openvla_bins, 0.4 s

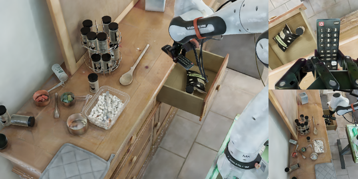R 200 -140 1483, 1 64 77, -79 48 -38, 42. Camera 1462, 0 -64 -77

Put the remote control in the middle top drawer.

184 119 190 129 168 176 5
